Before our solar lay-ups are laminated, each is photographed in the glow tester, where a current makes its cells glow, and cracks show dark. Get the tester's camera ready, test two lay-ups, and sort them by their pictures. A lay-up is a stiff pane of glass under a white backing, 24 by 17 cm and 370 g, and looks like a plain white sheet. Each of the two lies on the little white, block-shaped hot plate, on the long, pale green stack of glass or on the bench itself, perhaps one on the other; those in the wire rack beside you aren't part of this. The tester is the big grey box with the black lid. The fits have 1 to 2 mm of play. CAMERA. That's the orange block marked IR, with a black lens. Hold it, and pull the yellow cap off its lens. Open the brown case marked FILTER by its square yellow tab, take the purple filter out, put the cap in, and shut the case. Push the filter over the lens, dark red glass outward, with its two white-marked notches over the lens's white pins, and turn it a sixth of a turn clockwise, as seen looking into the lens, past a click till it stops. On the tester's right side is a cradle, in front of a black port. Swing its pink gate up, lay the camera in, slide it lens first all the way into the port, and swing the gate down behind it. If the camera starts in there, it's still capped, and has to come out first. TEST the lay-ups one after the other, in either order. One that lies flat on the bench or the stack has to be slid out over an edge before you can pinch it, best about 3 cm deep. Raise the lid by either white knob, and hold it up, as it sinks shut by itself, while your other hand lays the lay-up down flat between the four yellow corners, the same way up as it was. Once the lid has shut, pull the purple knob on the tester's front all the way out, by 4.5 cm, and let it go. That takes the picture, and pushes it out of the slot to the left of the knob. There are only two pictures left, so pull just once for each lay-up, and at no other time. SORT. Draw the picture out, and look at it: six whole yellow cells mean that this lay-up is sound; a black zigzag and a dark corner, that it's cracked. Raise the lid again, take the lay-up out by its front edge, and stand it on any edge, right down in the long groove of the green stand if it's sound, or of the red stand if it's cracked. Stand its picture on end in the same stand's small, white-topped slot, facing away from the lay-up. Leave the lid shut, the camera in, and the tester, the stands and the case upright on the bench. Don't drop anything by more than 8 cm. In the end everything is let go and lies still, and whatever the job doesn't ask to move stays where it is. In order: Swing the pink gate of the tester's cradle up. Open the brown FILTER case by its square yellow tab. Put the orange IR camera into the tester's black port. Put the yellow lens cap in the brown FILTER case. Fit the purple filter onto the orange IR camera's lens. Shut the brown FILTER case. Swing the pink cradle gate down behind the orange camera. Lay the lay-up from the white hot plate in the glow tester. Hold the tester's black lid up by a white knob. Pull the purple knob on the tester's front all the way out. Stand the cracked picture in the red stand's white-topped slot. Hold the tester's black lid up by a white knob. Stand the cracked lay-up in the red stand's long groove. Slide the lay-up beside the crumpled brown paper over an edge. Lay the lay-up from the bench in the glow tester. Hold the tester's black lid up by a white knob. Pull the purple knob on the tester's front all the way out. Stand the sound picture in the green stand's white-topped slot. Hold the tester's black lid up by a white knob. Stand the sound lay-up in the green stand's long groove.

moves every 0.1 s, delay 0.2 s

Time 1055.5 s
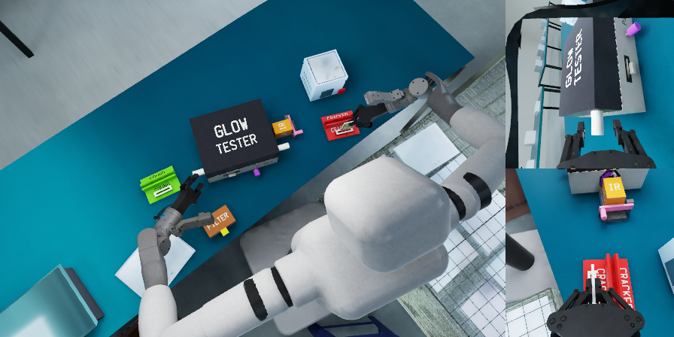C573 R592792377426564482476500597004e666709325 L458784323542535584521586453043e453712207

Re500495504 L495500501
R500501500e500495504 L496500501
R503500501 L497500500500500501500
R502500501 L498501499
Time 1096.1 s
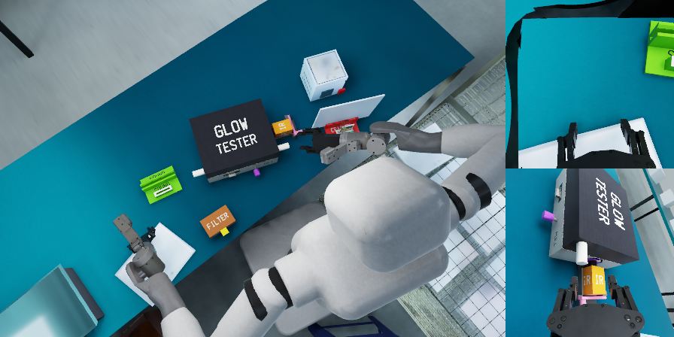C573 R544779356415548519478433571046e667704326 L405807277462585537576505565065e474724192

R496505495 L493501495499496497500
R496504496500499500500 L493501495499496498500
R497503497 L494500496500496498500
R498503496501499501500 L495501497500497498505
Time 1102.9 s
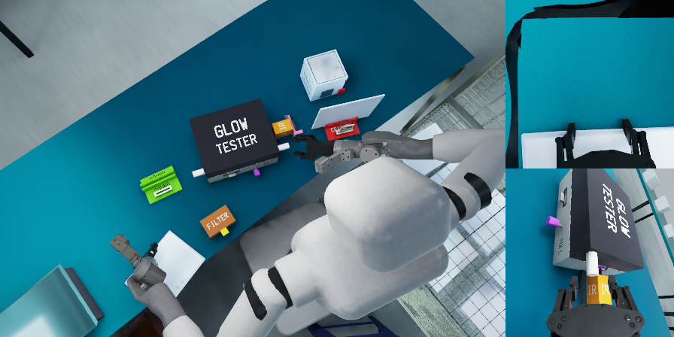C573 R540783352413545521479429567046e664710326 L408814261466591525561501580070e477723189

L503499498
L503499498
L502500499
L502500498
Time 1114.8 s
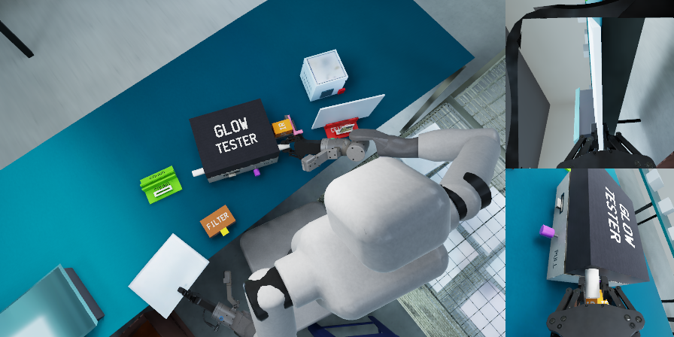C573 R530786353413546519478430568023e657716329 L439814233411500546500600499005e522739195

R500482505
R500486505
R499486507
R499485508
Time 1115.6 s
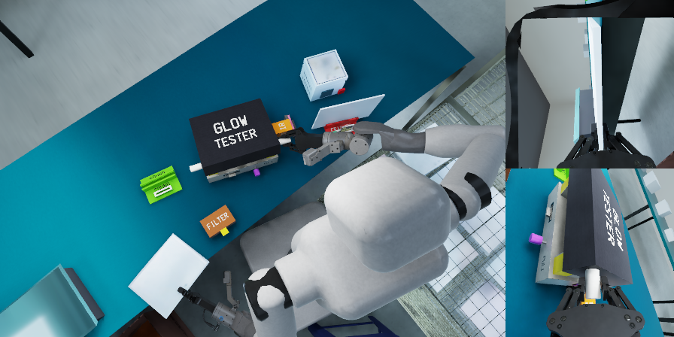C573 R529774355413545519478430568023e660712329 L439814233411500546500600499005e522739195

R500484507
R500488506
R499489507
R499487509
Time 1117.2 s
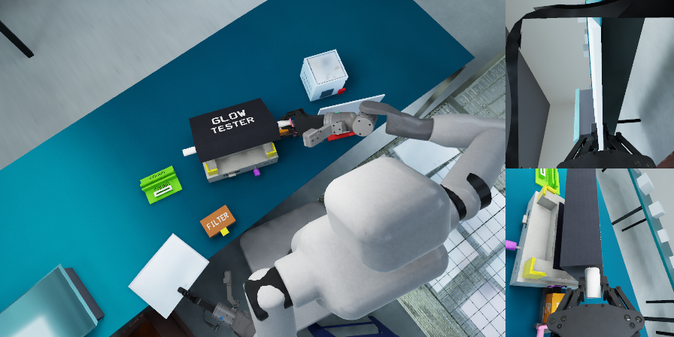C573 R527756363413545519478430568023e661707332 L439814233411500546500600499005e522739195

R499494506
R499494506
R499495505
R499495505e499504499
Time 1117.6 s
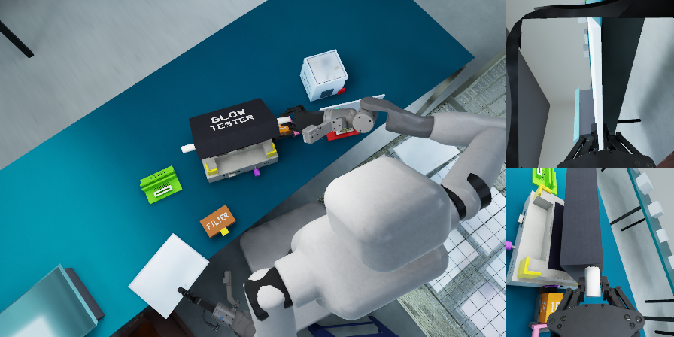C573 R526754365413545519478430567023e660707332 L439814233411500546500600499005e522739195

R499496505e499504499
R499497504
R500498503
R500497503
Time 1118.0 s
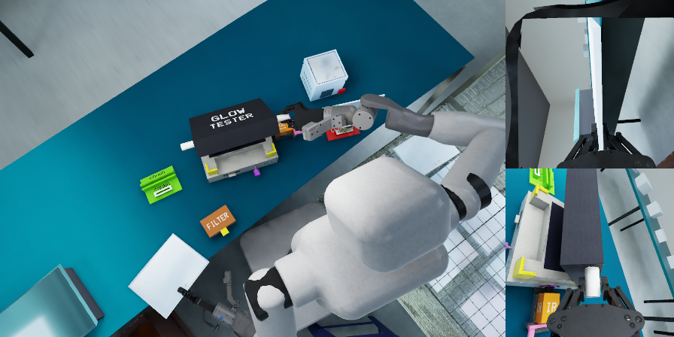C573 R526752366413545519478429567023e660707332 L439814233411500546500600499005e522739195

R499497504
R499496504
R499496504
R500496503
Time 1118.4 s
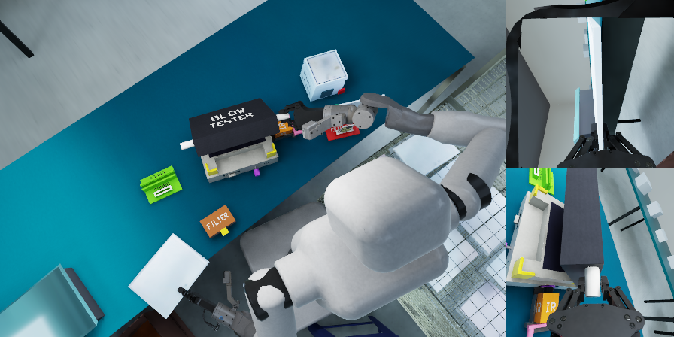C573 R526751367413545519478429567023e660707333 L439814233411500546500600499005e522739195

R500497503
R500497504
R499496504
R499496504
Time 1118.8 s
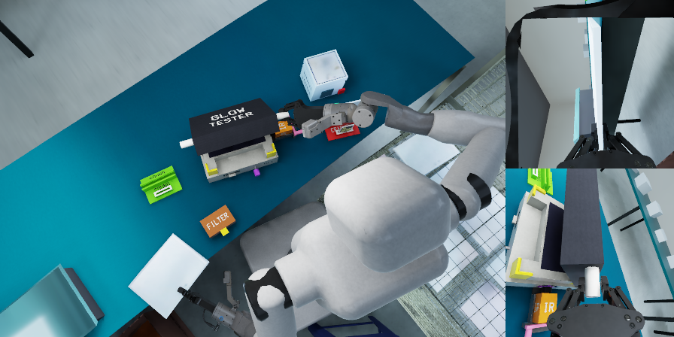C573 R525750368413545519478429567023e660707333 L439814233411500546500600499005e522739195

R499497503
R500498502
hold
hold
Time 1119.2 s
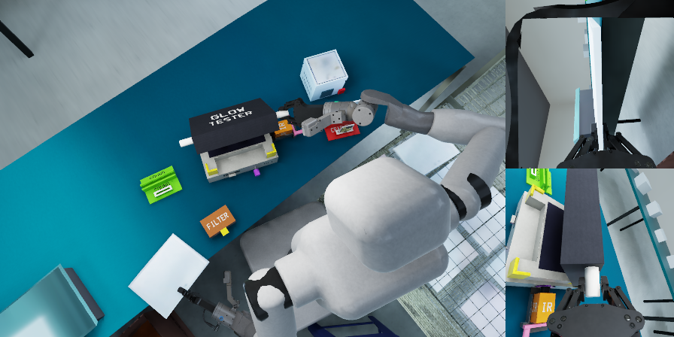C573 R525749369413545519478429567023e659707333 L439814233411500546500600499005e522738194

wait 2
L500491500
L500482500
L506471512501503501496
L511462526502507503496
L518458538503510503496
L521458541502511502496
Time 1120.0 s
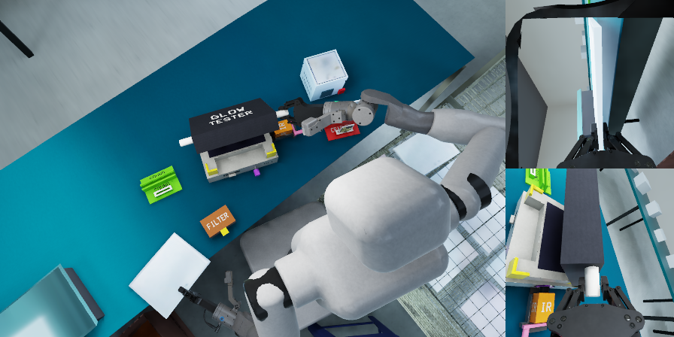C573 R525749369413545520478429567023e659707333 L441808235412503548502600498005e526733189

L515469532502508501496
L508480520502504502496e494491490
L505486514502503502496e491495493
L507485517502504502496
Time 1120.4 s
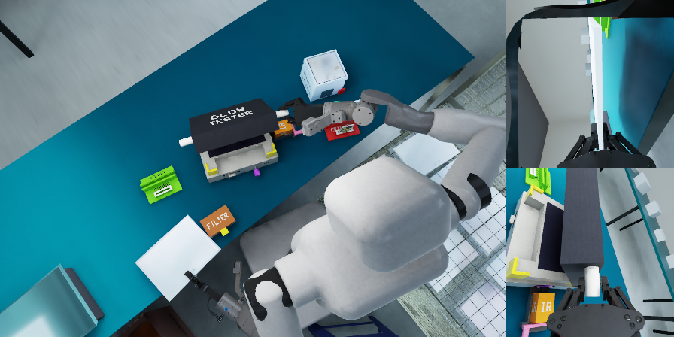C573 R525749369413545520478429567023e659707333 L447797247418502557502600498005e529726183

L506486516502504502496
L506486516502504502496
L505486516502504502496
L505486514502503502496
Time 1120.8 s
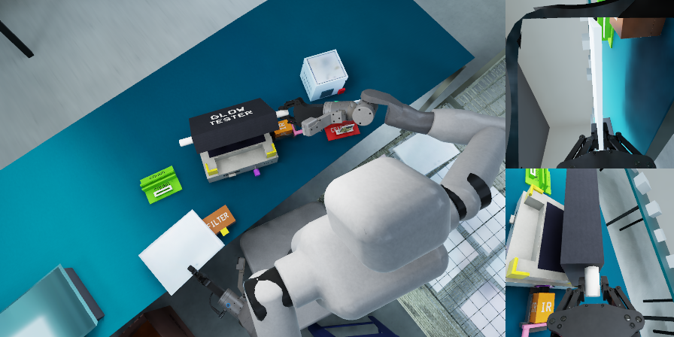C573 R525749369413545520478429567023e659707333 L450795252421502561501600498005e527724181

L505488514502503502496e492497496
L506489515502503501496e490498496
L506488518502504501496
L506488517502504502496
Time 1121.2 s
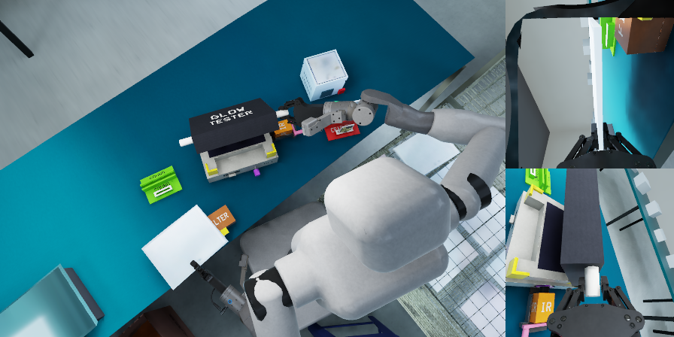C573 R525749369413545520478429567023e659707333 L452793256422502563501600498005e526723180

L506488517502504502496
L507488517502503502496
L507487517503503502496
L506489515503503501496
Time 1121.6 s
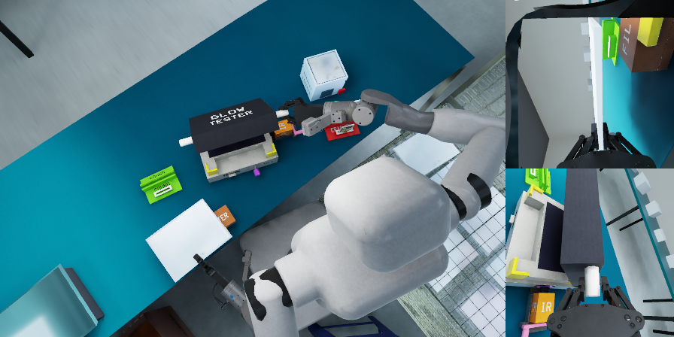C573 R525749369413545520478429567023e659707333 L456791262426503567501600497005e525722180

L505489516502503501496
L506489517502503502496
L507488517502503502496
L506489517502504502496e491501499
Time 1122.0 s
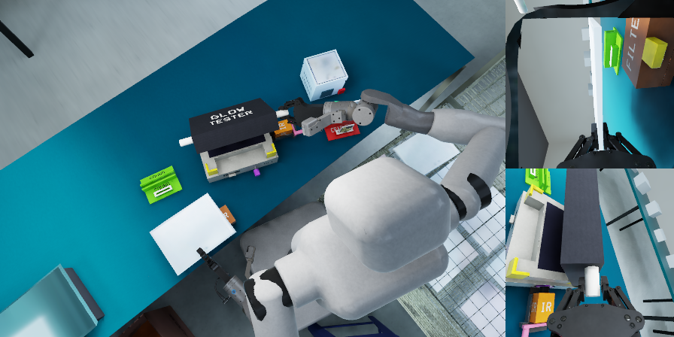C573 R525749369413545520478429567023e659707333 L458790266428503569501600498005e524722179

L506488517503504502496e490502499
L506488518503504502496
L507488518503503501496
L506488517502503501496
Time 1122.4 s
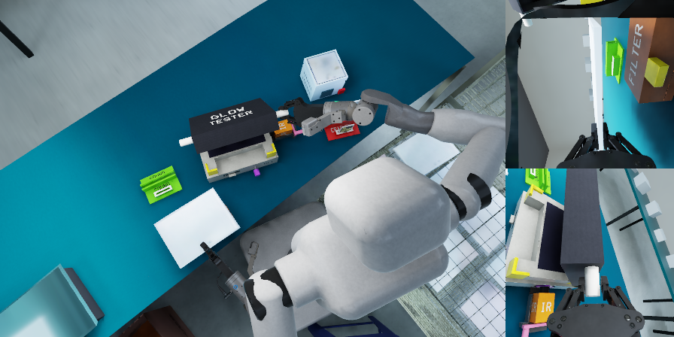C573 R525749369413545520478429567023e659707333 L461788271431503572501600497005e522722179

L506488517502503502496
L506488517503503502496
L507488517503503502496
L507488517503504502496
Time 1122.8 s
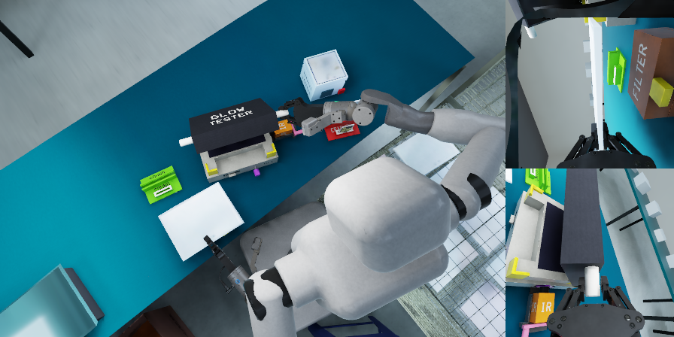C573 R525749369413545520478429567023e659707333 L464787276433503574501600497005e522723179

L507488517503504501496
L506488518502503501496
L507487518503503502496
L506487517503503502496
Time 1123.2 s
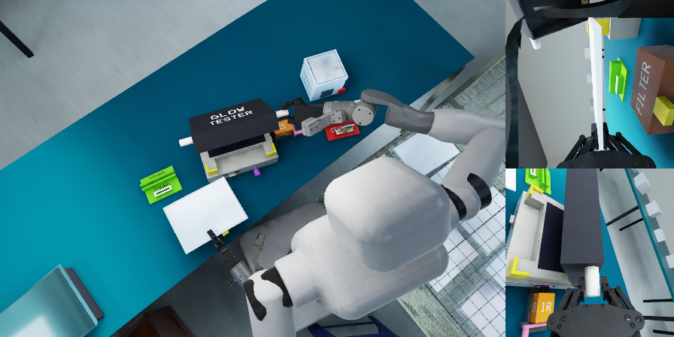C573 R525749369413545520478429567023e659707333 L467786281436503577501600497005e521724180

L506488516503503502496
L506488517503503502496
L507488517502504501496
L507487517502504501496
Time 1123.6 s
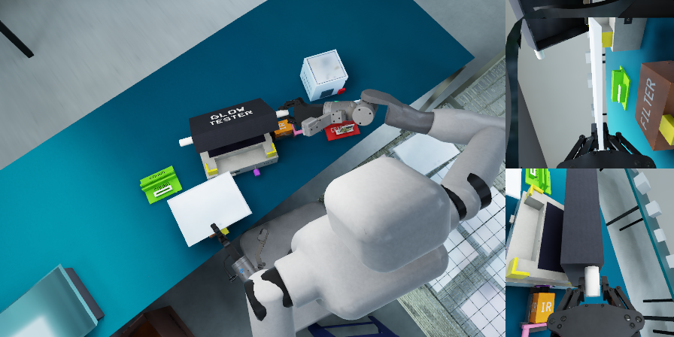C573 R525749369413545520478429567023e659707333 L470785286439502579501600498005e521725181

L507487517503503502496
L507488517503503502496
L507488517503503501496
L506487516503503501496
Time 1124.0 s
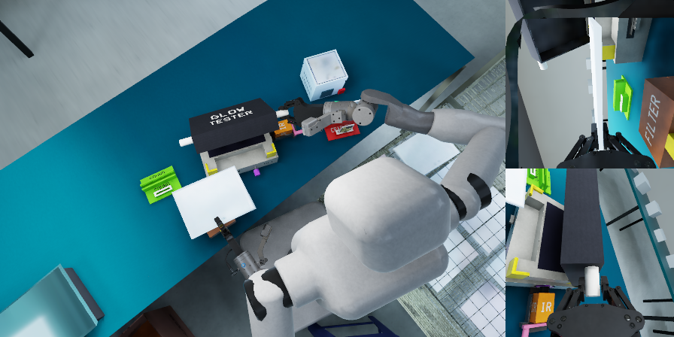C573 R525749369413545520478429567023e659707333 L473784292442503582501600497005e520726181

L506487517503503502496
L506488517503503502496
L507488517503503501496
L507487517503503501496
